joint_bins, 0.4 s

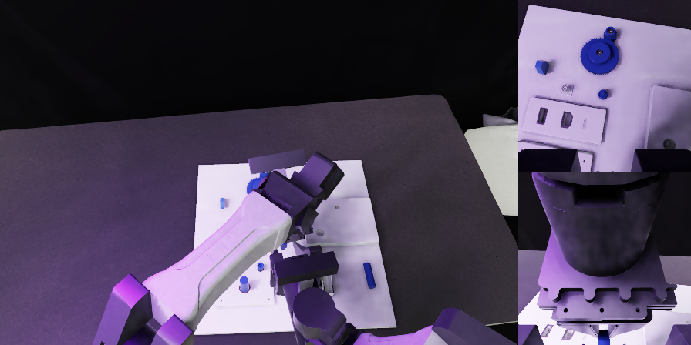R joints 42 93 20 67 37 4, 336 -74 88, 99 10 -10, 10 -100 0, 35. L joints -46 126 113 -57 -23 -47, 363 -71 93, 51 4 -86, 10 -100 1, 9. Camera 14 7 814, 57 -6 -82, -11 -99 0

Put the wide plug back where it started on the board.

128 128 128 127 128 128 120 128 128 128 128 128 128 0
